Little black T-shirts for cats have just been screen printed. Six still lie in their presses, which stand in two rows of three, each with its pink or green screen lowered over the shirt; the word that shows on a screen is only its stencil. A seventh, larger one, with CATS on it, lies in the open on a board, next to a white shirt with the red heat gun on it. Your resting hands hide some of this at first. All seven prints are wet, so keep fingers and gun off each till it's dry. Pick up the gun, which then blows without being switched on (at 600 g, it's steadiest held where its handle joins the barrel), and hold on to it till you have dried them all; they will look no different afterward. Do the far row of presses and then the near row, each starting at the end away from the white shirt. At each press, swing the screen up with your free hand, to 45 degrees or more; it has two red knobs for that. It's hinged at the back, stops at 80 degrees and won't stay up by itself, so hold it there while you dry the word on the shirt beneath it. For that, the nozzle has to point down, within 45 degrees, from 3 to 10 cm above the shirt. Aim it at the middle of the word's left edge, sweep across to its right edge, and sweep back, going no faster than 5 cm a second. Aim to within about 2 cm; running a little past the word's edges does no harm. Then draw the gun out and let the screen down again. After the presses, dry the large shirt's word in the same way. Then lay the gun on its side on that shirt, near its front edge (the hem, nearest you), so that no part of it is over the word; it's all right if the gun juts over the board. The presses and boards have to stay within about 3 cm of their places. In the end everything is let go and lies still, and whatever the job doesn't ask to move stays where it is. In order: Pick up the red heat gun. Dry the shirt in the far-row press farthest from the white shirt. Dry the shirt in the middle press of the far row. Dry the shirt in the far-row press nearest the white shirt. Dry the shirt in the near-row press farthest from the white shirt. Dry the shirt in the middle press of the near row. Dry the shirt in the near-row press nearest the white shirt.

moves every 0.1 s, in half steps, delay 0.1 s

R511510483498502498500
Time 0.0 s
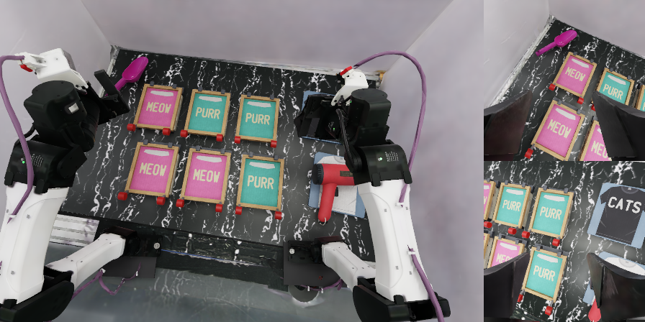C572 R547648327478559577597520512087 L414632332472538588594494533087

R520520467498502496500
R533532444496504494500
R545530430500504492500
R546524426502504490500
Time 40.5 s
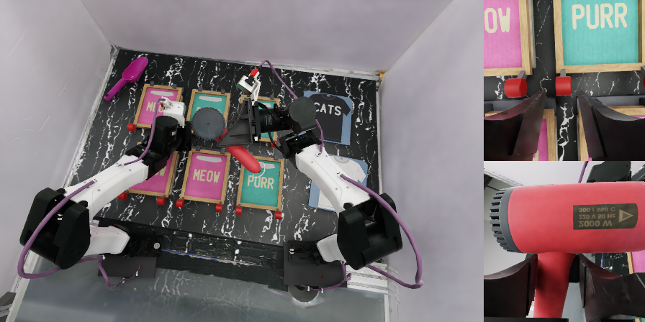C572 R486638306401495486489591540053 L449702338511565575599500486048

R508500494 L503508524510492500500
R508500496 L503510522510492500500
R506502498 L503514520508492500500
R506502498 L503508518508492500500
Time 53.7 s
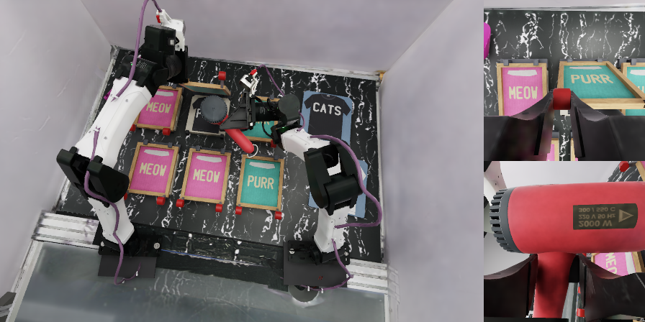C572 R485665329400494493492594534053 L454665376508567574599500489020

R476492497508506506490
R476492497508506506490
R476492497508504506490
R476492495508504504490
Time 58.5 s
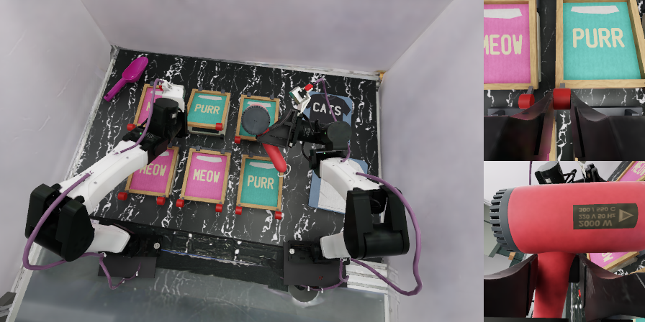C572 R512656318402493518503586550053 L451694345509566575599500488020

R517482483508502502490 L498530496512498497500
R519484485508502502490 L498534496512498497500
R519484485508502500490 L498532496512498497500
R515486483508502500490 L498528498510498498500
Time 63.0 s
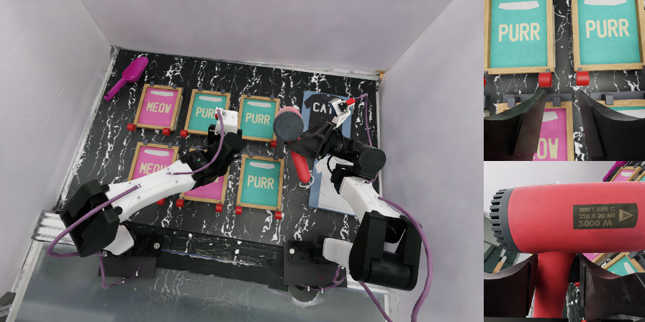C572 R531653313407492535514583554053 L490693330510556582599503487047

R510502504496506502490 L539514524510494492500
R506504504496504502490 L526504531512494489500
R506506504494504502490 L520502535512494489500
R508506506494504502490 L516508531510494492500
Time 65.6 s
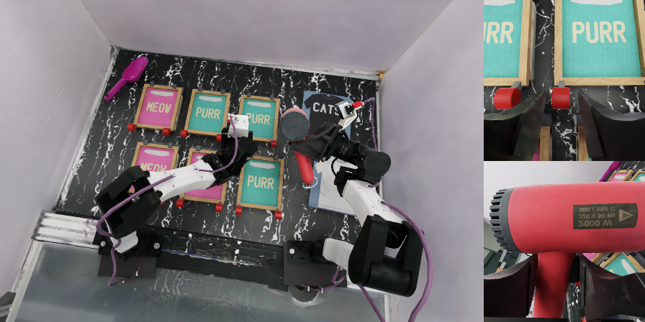C572 R534653312409492540516584552053 L498705336510550586599499489047

hold
hold
hold
hold
L500502498500500502470
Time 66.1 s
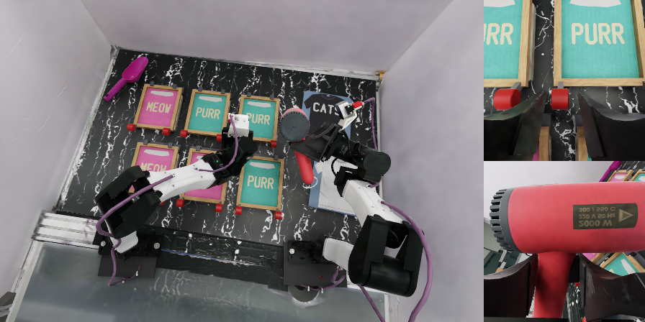C572 R534653312409492540516584552053 L498705336510550586599499489047

L500500498500500502470
L500500498500500500478
L504500498
L504500498
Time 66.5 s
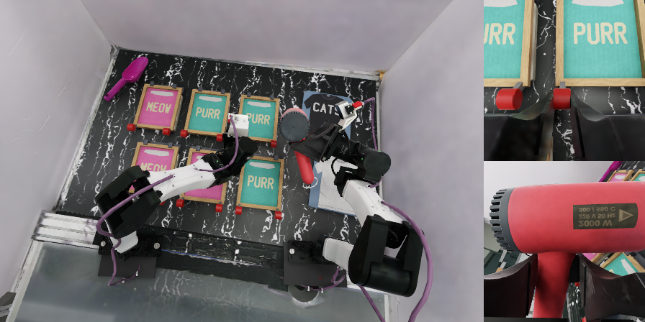C572 R534653312409492540516584552053 L498705336509550586599500489020

L504500498
R504500496 L504484498
R508500492500502498490 L504468498502500500500
R512502489500504498490 L504438504
R513504485498504498490 L505410512
R511508481496504498490 L503392518506500498507
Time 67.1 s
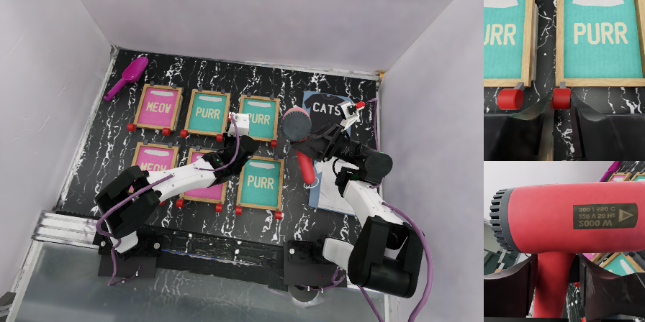C572 R535652312409492541517583553053 L498704337508551585599502489020

R509510480 L507374530510502494500
R507512480494500498490 L508364540512502491500
R507514480494500496490 L510366546512502491500
R501516478494496496490 L511374556512502491500
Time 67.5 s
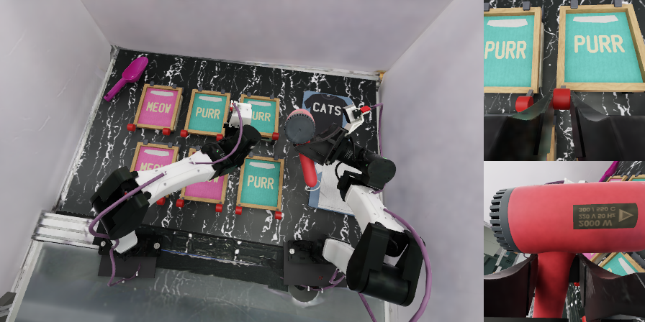C572 R537652311411492544519583553053 L498692340506551586599504490021

R495516478494494496490 L511384562510504490500
R491520478494492496490 L511402560508504492500
R481524483494488498490 L511422560504506498500
R471526485494484498490 L511432564504504500500
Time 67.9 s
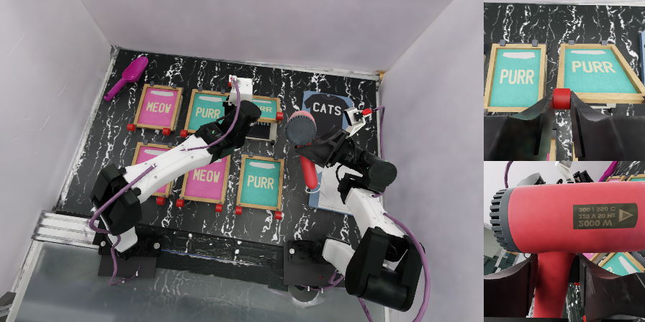C572 R537652309411492545519583552053 L499677351508547588600500491020

R465526490496482498490 L513434567504504498500
R456528494496480498490 L514444573504504498500
R452530502496480498490 L514452575504506498500
R452528506498482498490 L514460573504506498500
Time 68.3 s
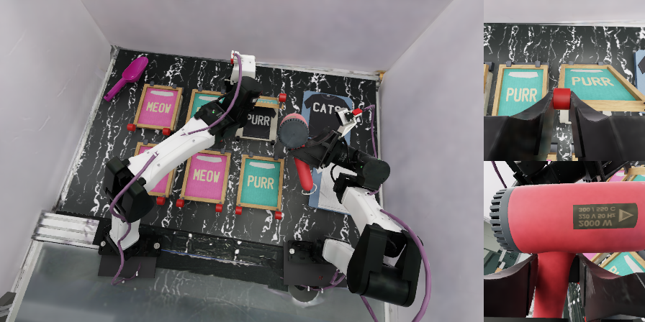C572 R533654308408492539515584552053 L501668362507545589600501491020

R443528515500480498490 L513470567502506498500
R433528523502478500490 L511478562
R423528528502476500490 L510488538
R421528526504476498490 L507494516498506498500
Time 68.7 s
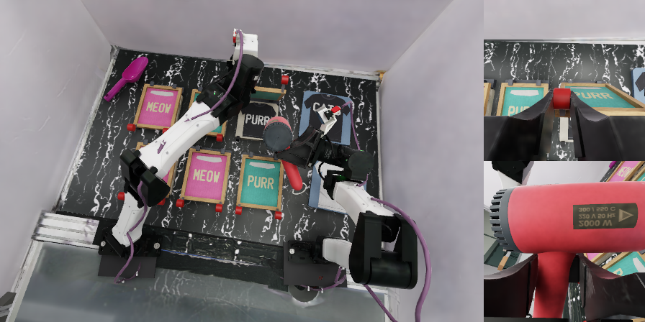C572 R525658308405493530510584553053 L502663373508543590600501491020

R445518517508484498490 L504500498498506498500
R453514512510486498490 L504500496
R459516512508488498490 L504500496
R457520512506488498490 L504500496
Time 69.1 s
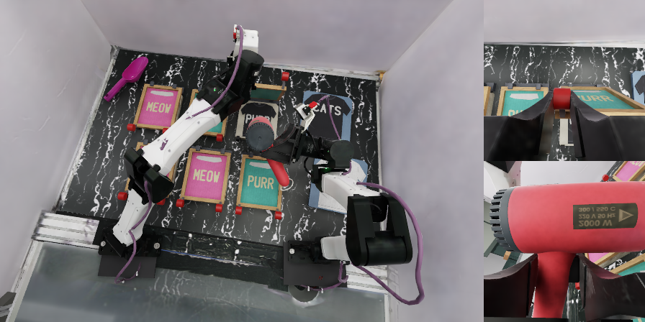C572 R514662310402493519504585553053 L502662375508543590600501491020

R458518508506488498490 L504500496
R466514504506488498490 L502500496
R472510505506488498490 L502500496
R476510505506490498490 L502500496
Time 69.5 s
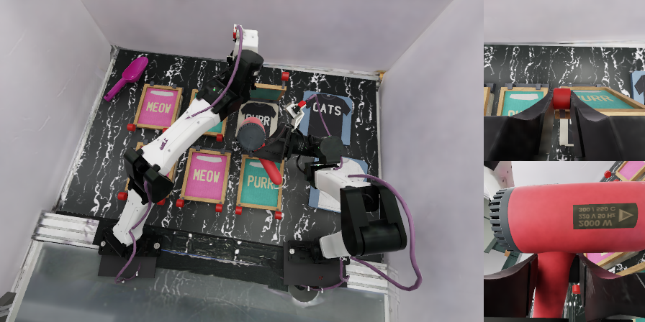C572 R509665311401493515502585553053 L502662376509543590600500490020

R476510503506490498490 L502500496
R476510499506490498490
R474508499506488498490
R478508501506490498490
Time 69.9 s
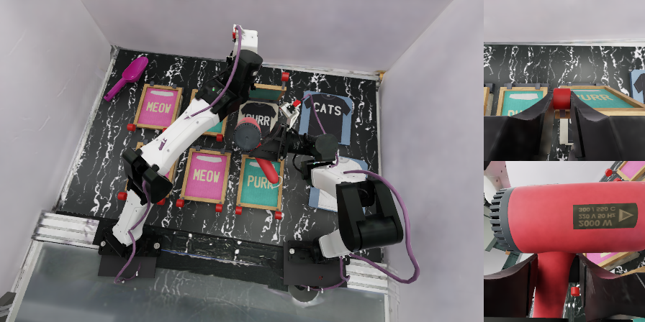C572 R506667311401493513501585552053 L502663375510543590599500489020

R484506501506490498490
R490504498506492498490
R492502498506492498490
R492500498506492498490
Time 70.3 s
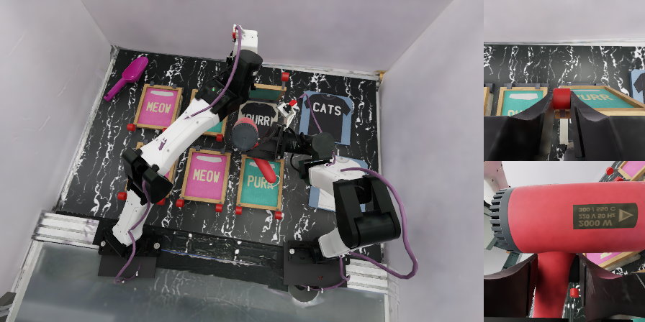C572 R505667312401493512501585552053 L502663375510543590599500489020

R492500498506492498490
R494502496506494498490
R496504494502494498490
R498506492
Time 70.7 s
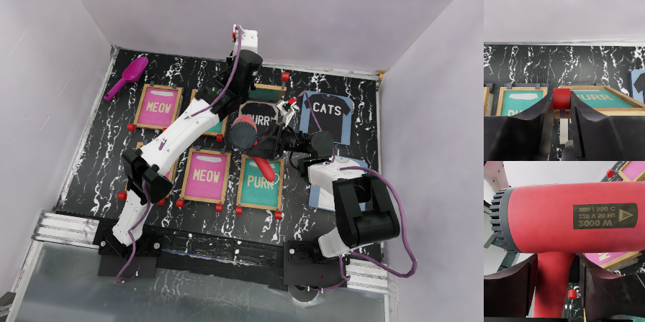C572 R504667313401493511500584555053 L502663375510543590599500489020

R500506492
R500504494
R500502496
hold
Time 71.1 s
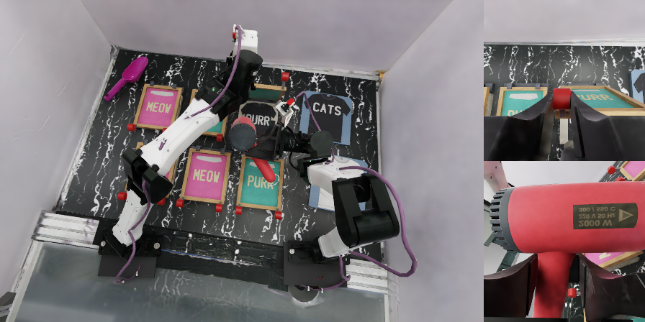C572 R504667312401494509500584555053 L502663375510543590599500489020

hold
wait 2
R506500502
R512500505496502500490
R516500507
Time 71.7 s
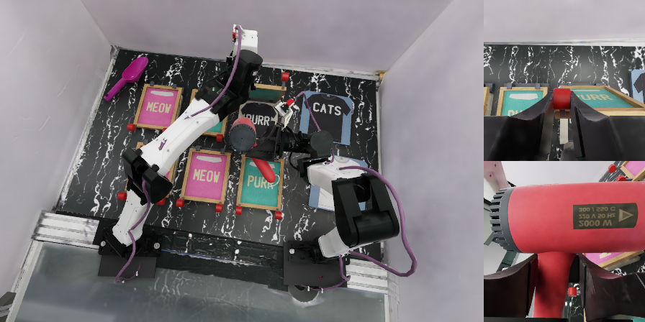C572 R504668311401494509500584554053 L502663375510543590599500489020

R520498509494504500490
R525498511494506500490
R527496513494506500490
R527496511494506500490
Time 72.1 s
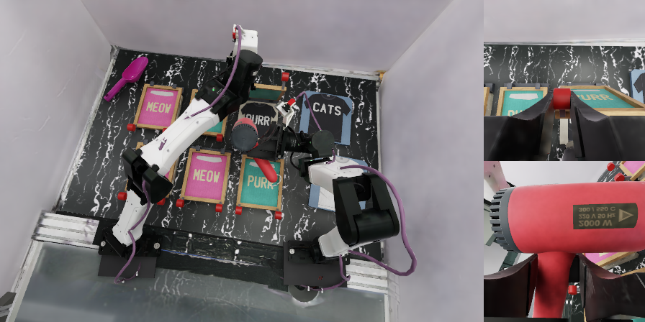C572 R506668312401495509500585553053 L502663375510543590599500489020

R526498509492506500490
R526496509492506500490
R526498509492506500490
R526498507492504500490
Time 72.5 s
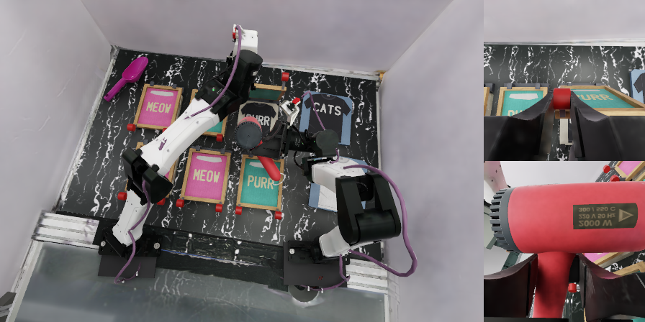C572 R508668313401495511501586551053 L502663375510543590599500489020

R526498507492504500490
R526498507492504500490
R526498507494506500490
R526498507494506500490
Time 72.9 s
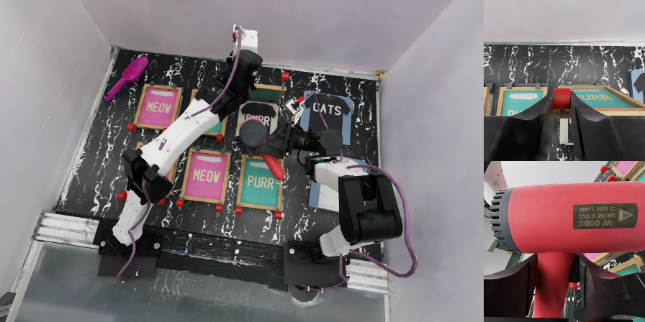C572 R511668314401496513503587549053 L502663375510543590599500489020

R526498507494506500490
R526498507494506500490
R526498507492506500490
R526498505492506500490
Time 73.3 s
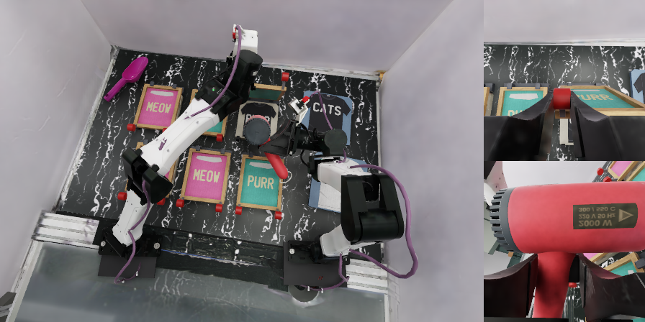C572 R514668316401496515504588548053 L502663375510543590599500489020

R526498505492506500490
R526498505492506500490
R526498505492506500490
R526498505492506500490
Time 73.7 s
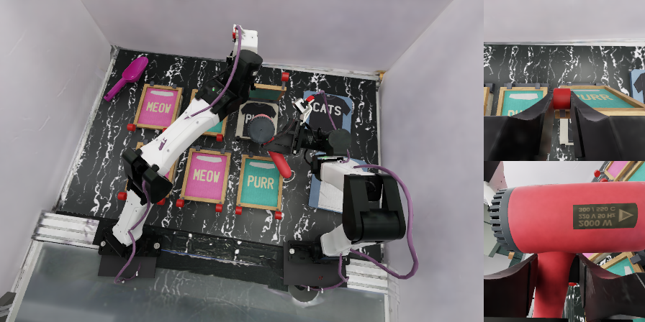C572 R517668317402496517505588547053 L502663375510543590599500489020

R526498505492506500490
R520498503492504500490
R520498503492504500490
R520496503492504500490
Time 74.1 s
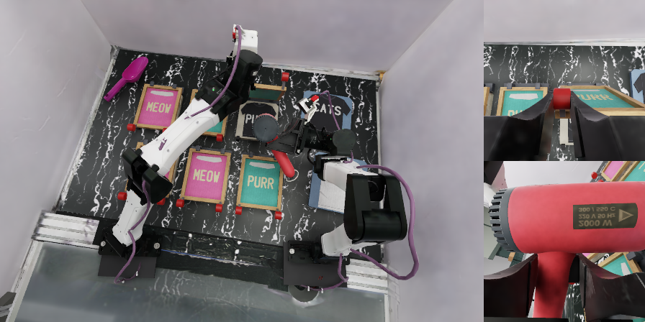C572 R520669317402497519506589546053 L502663375510543590599500489020

R524496505492506500490
R526496507492508500490
R522496505492506500490
R514496501494504500490
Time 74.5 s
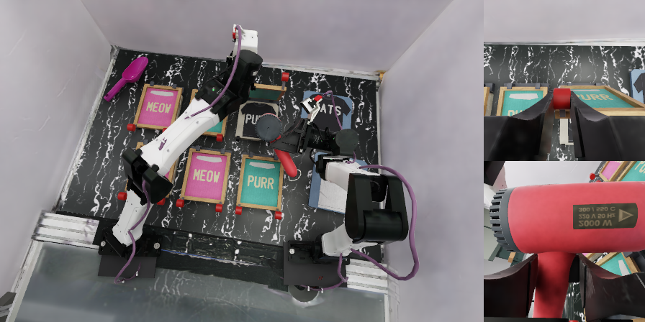C572 R522669318402497521507589545053 L502663375510543590599500489020

R510494500
R508494498
R508494498
R508494500
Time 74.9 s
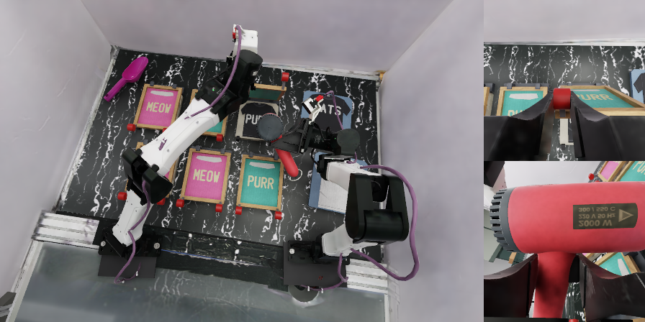C572 R523669318402498521507589544053 L502663375510543590599500489020

R506494500
R506492498
R502492498
R500492496
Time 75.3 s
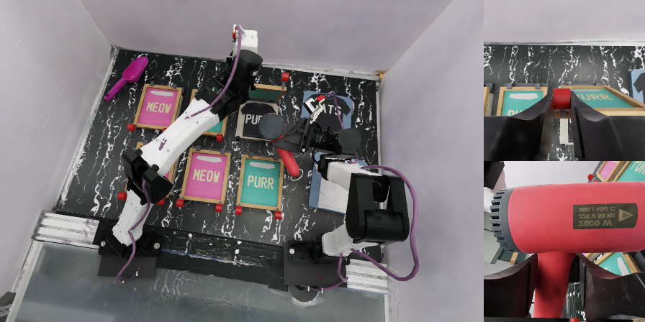C572 R524669319402498522508590542053 L502663375510543590599500489020

R500494496
R500496498
R500500498
hold
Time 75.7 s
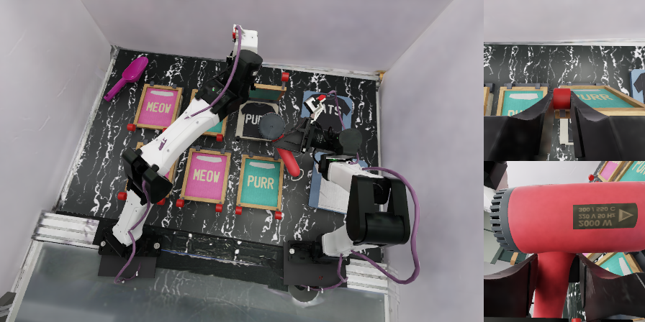C572 R524668318403498522508590543053 L502663375510543590599500489020

hold
R492502498502500500490
R486500497504498500490
R480500497508498500490
R478498497510498500490
R472498495512498501490
R472496497512498501490
R472496499512500501490
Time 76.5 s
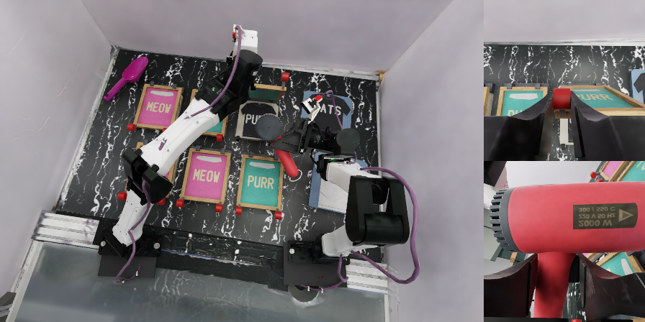C572 R521668317402498519507590544053 L502663375510543590599500489020

R474498501512500501490
R474496503514502501490
R474496503514502501490
R474496503514502501490
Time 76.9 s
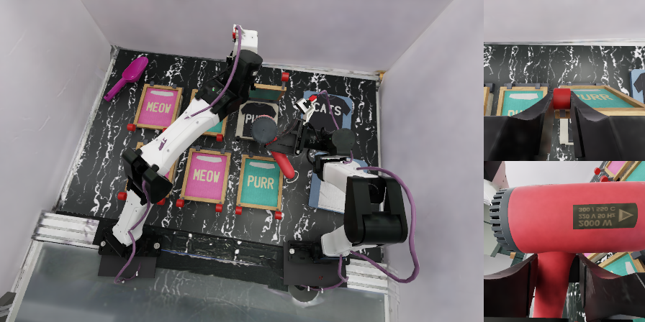C572 R518668316401497516505589546053 L502663375510543590599500489020

R474494503512502501490
R474494503512502501490
R474494503512502503490
R474494503512502503490
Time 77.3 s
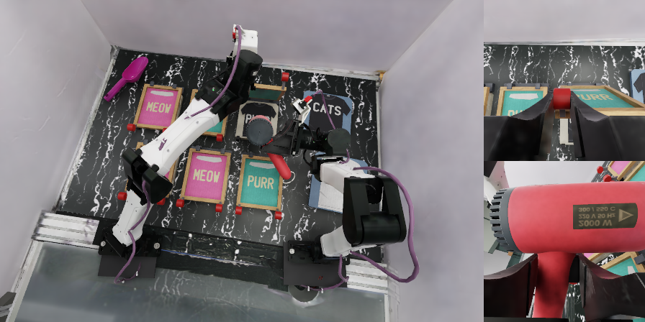C572 R515668315401497514504588548053 L502663375510543590599500489020

R474494503512504503490
R474494503512504503490
R474494503514504503490
R474494503514502503490
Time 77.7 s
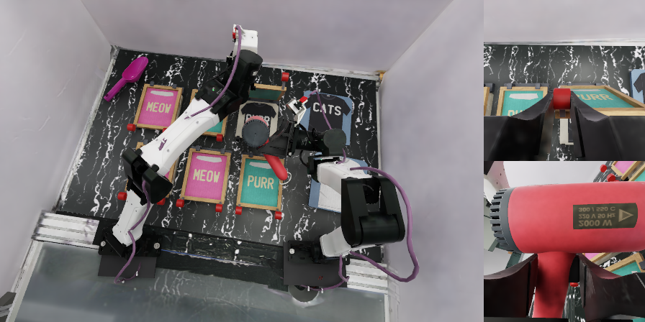C572 R512667314401496512503587549053 L502663375510543590599500489020

R474494501514502503490
R474494501516502503490
R474492501516502503490
R474492501516502503490
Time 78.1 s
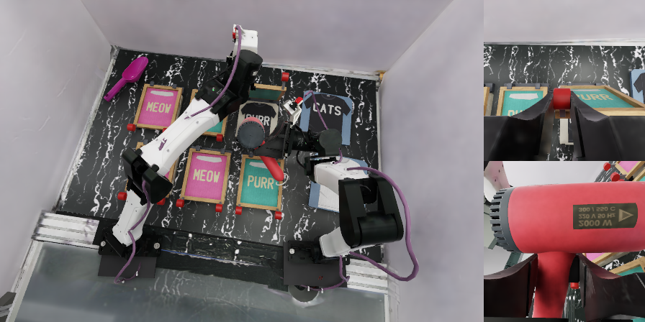C572 R510667313401496510502587550053 L502663375510543590599500489020

R474492501516502503490
R474492501516504503490
R474490501516504503490
R474490501516504503490
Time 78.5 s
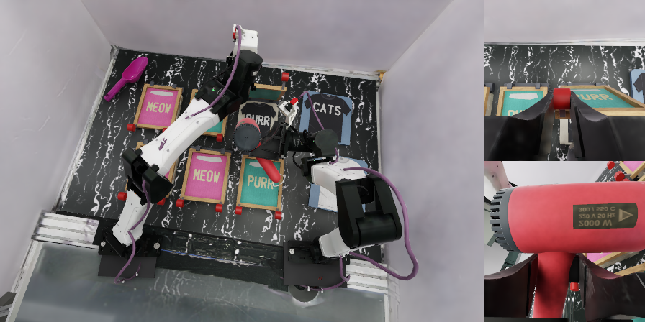C572 R507667311400495508500585552053 L502663375510543590599500489020

R476490501516502503490
R476492501514502503490
R474492501514502503490
R502478498512508503490 L500500498
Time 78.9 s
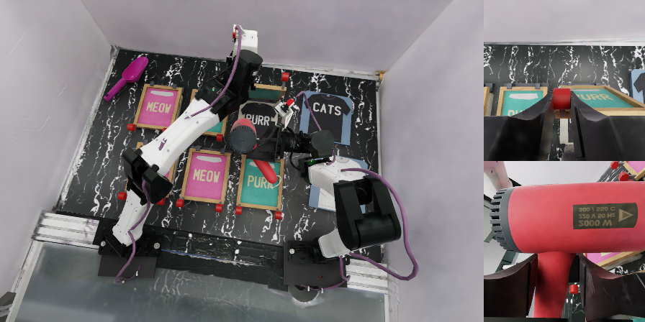C572 R504667310400495507499584555053 L502663375510543590599500489020

R528464497512514503490
R556450491510520504490
R573446486506524502490
R563462485500520502490
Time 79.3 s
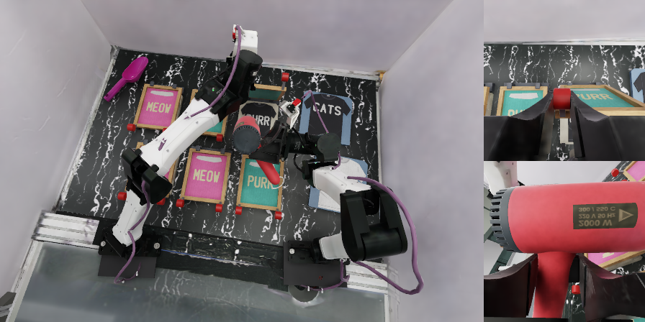C572 R508661309401493511501580560053 L502663375510544589599500489020

R561472479494518500490 L499506482500498498500
R559482477488518501490 L498510464
R553490479484516501490 L496512462498498500500
R553490481486518501490 L496520452
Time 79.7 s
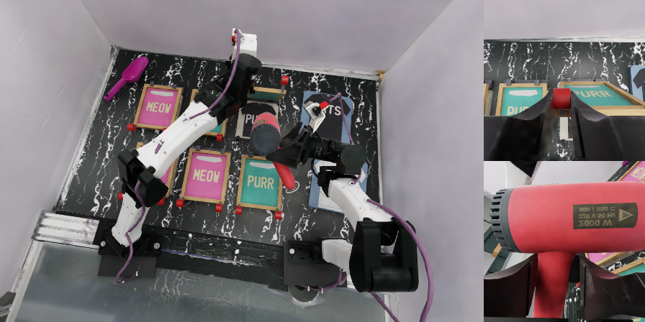C572 R519653306403493522508579561053 L502664371511545589599500488020

R547494484486516503490 L495526446
R549500482482516503490 L493536430500496500500
R545502488480518503490 L495544428
R542502490482518503490 L495548438502496498500
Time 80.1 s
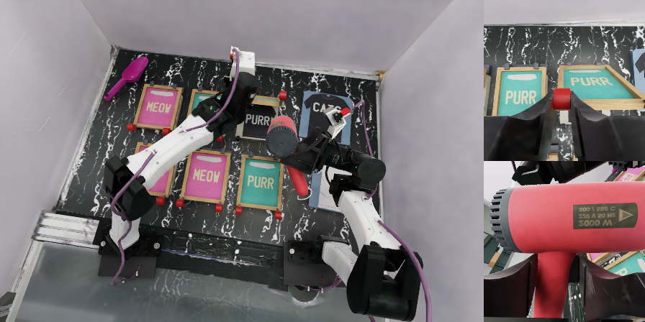C572 R526650302405493529513580559053 L501668362511547588599500488020

R536500492484516505490 L497550440502496498500
R528506503482514507490 L497554446
R521510513480512509490 L498556452504494498500
R515508519484510509490 L500558456504494498500
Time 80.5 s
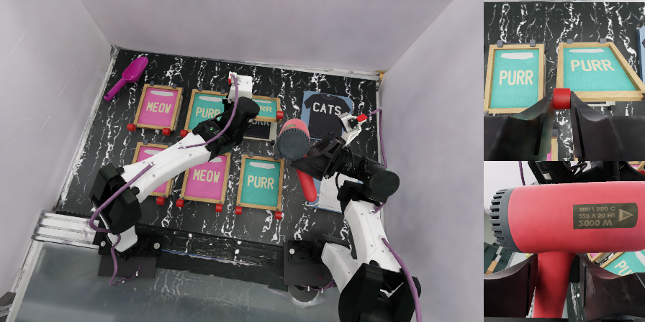C572 R533647299407495537518581556053 L499679349511550586599500488020

R509504522486508509490 L500562462504494498500
R507502526488508509490 L500562468506494498500
R505502528488508509490 L503558474508496498500
R503500530490508508490 L503534486510496498500
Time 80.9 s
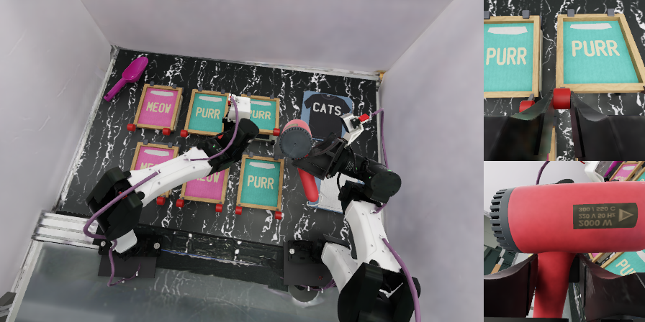C572 R534647300408495539518583553053 L498692340510552585599500488020

R504498534490508508490 L504526494508494498500
R502496536492508508490 L504524494508494498500
R502494538492508508490 L504530494506494500500
R502494540494508508490 L504534492504494500500
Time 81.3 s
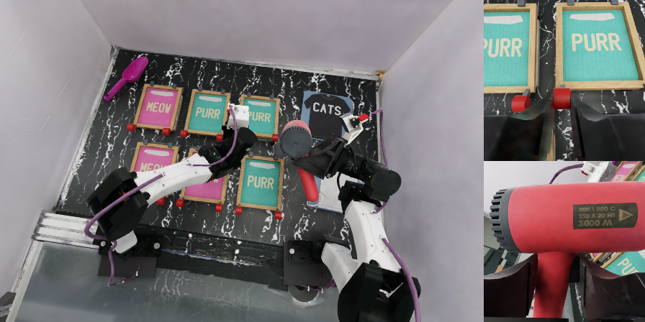C572 R534647300408495539517584551053 L498696338511551585599499488020

R502494540494508508490 L504534492502494502500
R502496540494508508490 L504538492
R502494538496508508490 L504536492
R500492538496508508490 L504536494
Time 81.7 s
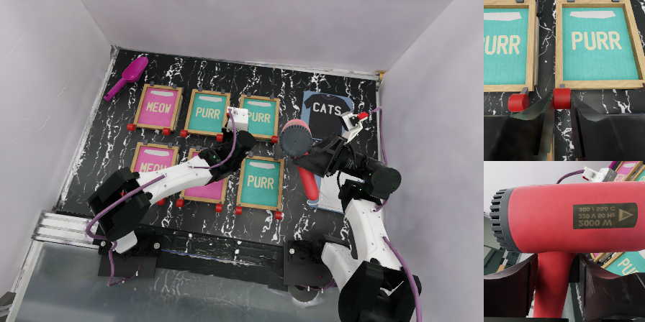C572 R533647301408495538517585551053 L498699338511550586599499488020

R500492540496508508490 L504538494
R498490542496508508490 L504540494
R498490544496510508490 L504540494
R500492542496510508490 L504534494500496502528
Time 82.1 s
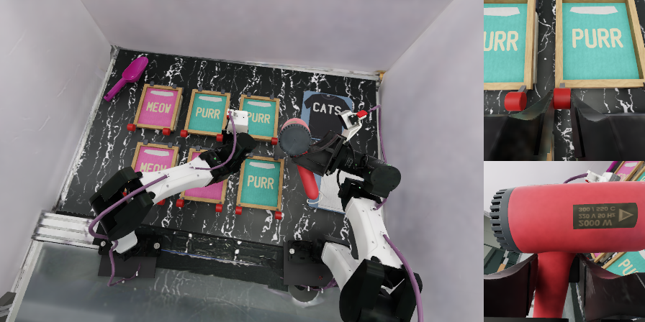C572 R533647301407495537516585551053 L498701337511550586599499488020

R502496540496512508490 L504528496500496502528
R504496540496512508490 L504524498502496502521
R504496540498512508490 L500520504502494502500
R504496538498512508490 L500520506502494502500
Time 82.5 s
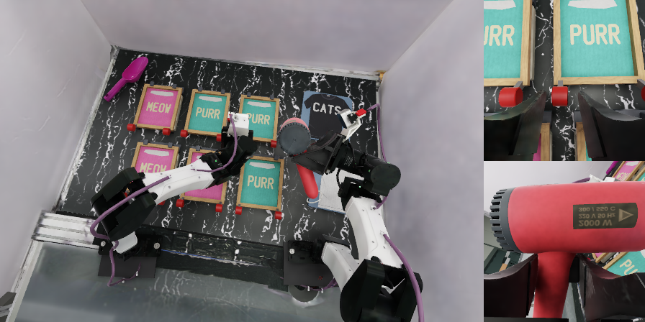C572 R533647302407495537516585550053 L498702336511551585599499487047

R504496536498512506490 L500518508502494502500
R503496524500510504490 L500516508502494502500
R503494514502506502490 L500508506
R500496504 L502498506
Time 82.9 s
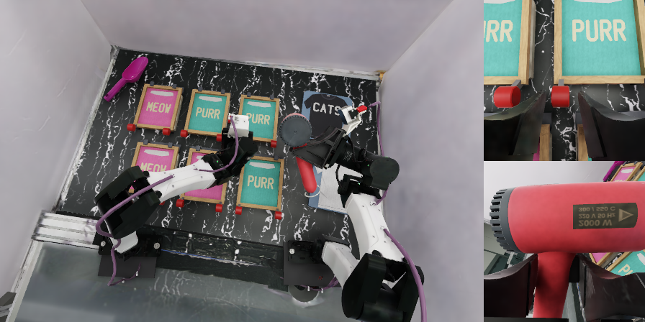C572 R533646306409493542515587547053 L498706336509551585599500489047

L504488506
R498500496 L504488506
R498500494 L504490504
R500500496 L504492504
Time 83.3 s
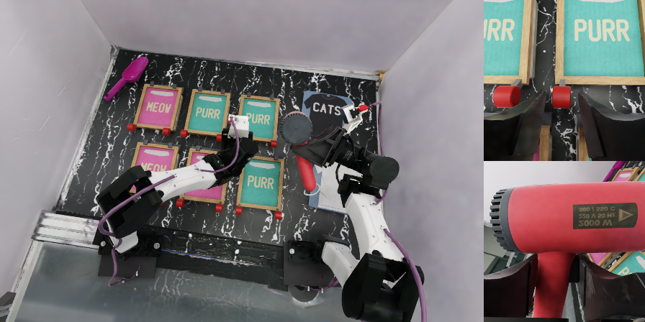C572 R533646307410493543516587547053 L498706336508551586600501490047

R500500496 L504492504
R500500496 L504492504
R500500496 L504492502
R500500496 L502496502
R500500496
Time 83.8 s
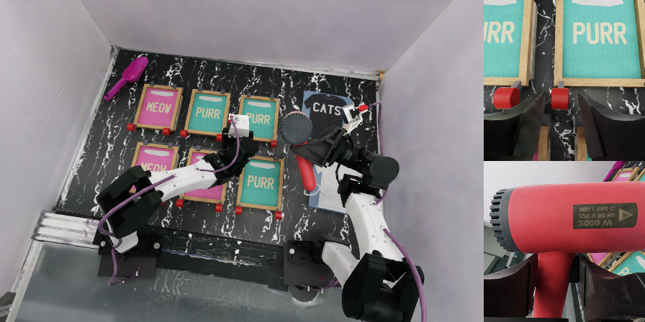C572 R533646307410493543516587547053 L498705336508550586600500490047

R500500496
R500502496
R496500496 L499472488
R494500500500496500490 L497444476
R490498502 L496418466
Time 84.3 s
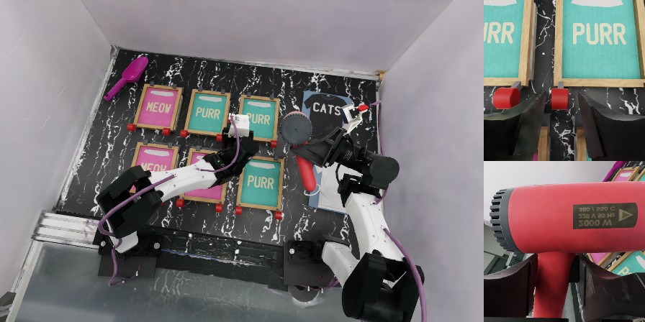C572 R533646307410493542516586548053 L499705336508550586600500490047

R490498502500494500490 L494418468
R488498501 L479408473496500500500
R486498503500494500490 L459418474490498502500
R482498501498492500490 L444422469482498507500
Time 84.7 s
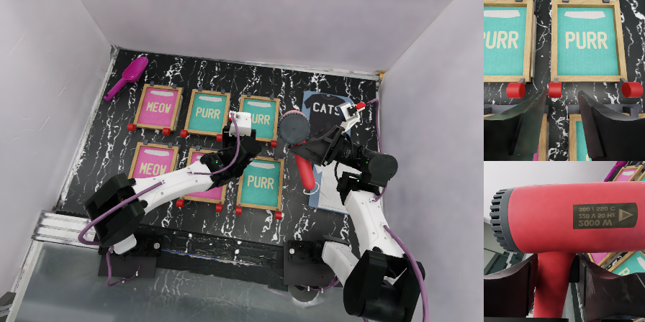C572 R532646307409493540515586549053 L500693332511550586599498489047

R478498501498490500490 L428440459478500507500
R476500499498490500490 L414458452476500507500
R474502497498490500490 L399482445474502507500
R480502499498492500490 L413504448476502509500
